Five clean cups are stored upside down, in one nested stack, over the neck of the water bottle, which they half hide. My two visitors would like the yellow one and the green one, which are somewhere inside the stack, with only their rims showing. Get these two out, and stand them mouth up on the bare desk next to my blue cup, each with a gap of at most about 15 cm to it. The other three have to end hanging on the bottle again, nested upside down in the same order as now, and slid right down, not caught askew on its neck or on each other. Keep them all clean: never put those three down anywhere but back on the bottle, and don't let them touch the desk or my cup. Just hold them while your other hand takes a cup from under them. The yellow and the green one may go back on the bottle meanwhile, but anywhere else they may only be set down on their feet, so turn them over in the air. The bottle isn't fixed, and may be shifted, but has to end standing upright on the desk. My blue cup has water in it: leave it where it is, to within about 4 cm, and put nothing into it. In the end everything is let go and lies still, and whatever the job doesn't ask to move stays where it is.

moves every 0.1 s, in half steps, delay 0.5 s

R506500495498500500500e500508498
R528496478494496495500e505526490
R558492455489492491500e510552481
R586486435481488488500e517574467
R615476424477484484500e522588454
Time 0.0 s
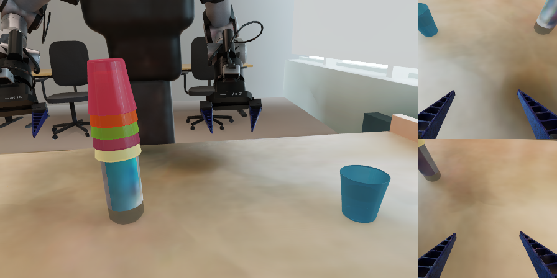C519 R377552411530557424407500464104e338471514 L511557427498561421400501503104e510490544

R640462420475478482500e527592438
R657448421473474482500e533590427
R663438430473474482500e537582419
R660432444473472484500e539570419
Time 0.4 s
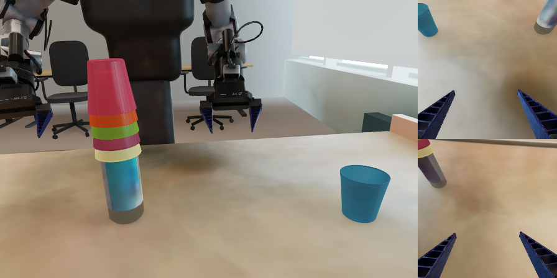C519 R387551403536550421409501459104e340480510 L511557427498561421400501503104e510490544

R642434460475474488500e539554425
R611446476481480490500e531538440
R569466488488488495500e519522464
R526486496496496498500e509508485
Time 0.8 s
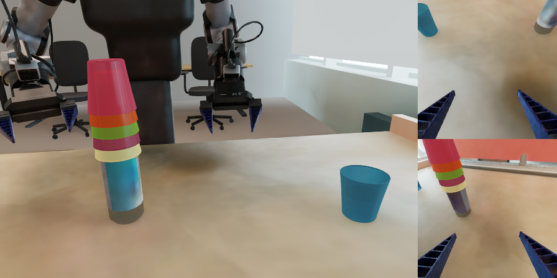C519 R418541387555529422418503443104e346496497 L511557427498561421400501503104e510490544

R506498499
hold
hold
hold
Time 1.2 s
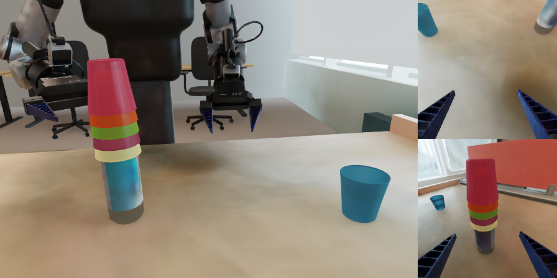C519 R440530382567515427426500432104e352505486 L511557427498561421400501503104e510490544

R506502497 L496494496497496506500
R509502493 L493490491497492514500
R513500487 L487484487494490522500
R516500483 L485480485492488523500
R513500485 L489484487492490517500
R513502485 L489484487494490520500e512500499
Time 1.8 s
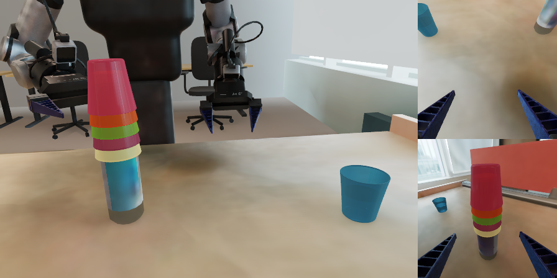C519 R442530381568514428427500432104e354507484 L511557427498560420400500502104e510490544

R516502483 L485482487494490526500e516500497
R515500487 L487482487494494520500
R513500487 L489484487494492520500
R515502485 L487480483494490524500
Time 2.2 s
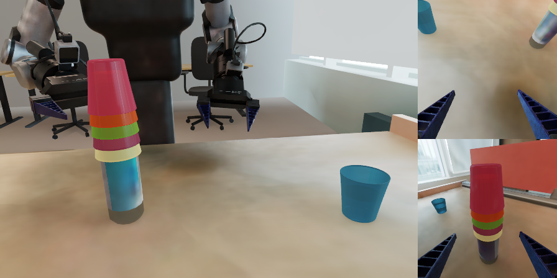C519 R445530378568514428427500432104e356508482 L509554424496556417401485495104e510491544

R513500485 L487484487496490522500
R513500485500498502500 L489482487496492522500
R516500483 L485480485494490526500e516502495
R513500487 L489482485494492522500
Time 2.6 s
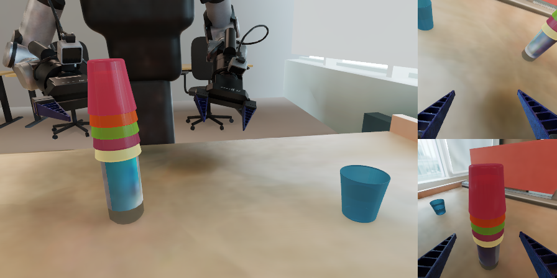C519 R447530376568514428427500432104e359510479 L506550422492552415406469489104e511491544

R515500487 L485486487496496522500
R516502483 L485482485496494526500
R513500485 L489484487496494522500
R513502485 L489486487496494522500
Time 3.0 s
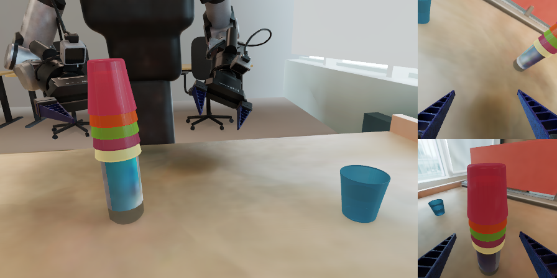C519 R450530372568514428428500431104e362512476 L504547419490547412414452483104e512492543

R516500483 L487484485496492526500
R513500487 L487484487496494522500
R513500487 L487484487498494524500
R516500483 L485482487498494528500
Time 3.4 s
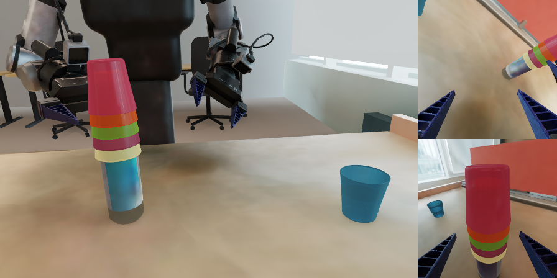C519 R453530370568514428428500431104e364513473 L500543416486543411424438482104e514493542

R513500485 L487484487498496522500
R509500489 L487486487498496524500
R509500491 L485482485497494530500
R507500493 L487486489498496522500
